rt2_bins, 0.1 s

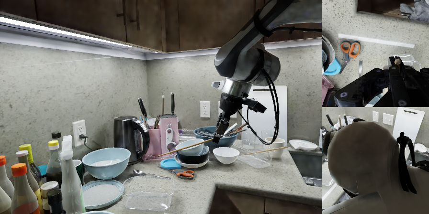R 609 -103 215, 25 22 -94, -63 78 1, 5. Camera 171 472 448, 79 -60 -15, -61 -79 -5

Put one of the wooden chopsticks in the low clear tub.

0 130 135 125 128 128 129 255
